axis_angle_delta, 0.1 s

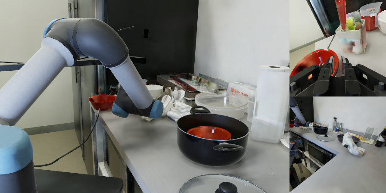R 844 216 88, 65 62 -43, 54 -78 -31, 17. Camera -318 -477 455, 87 41 -27, 43 -90 0

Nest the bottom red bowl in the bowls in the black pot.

position: 0.0 0.8 -0.2; rotation: 0.05 -0.47 0.88 0.7
